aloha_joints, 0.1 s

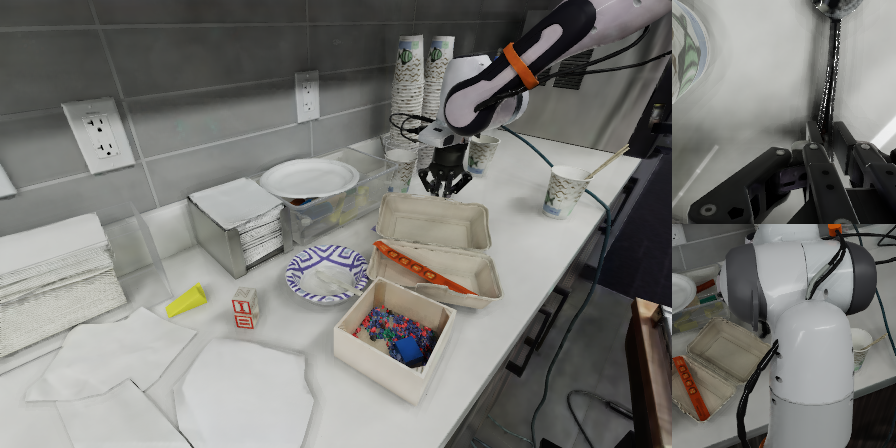R joints -36 28 10 -111 -7 140 -136, 561 -283 17, 0 0 -100, -92 -40 0, 16. Camera 376 502 430, 46 -71 -54, -84 -55 0
[-0.630, 0.491, 0.173, -1.929, -0.130, 2.437, -2.369, 0.18]

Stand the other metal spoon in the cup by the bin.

[-0.699, 0.442, 0.225, -1.876, 0.033, 2.317, -2.394, 0.00]
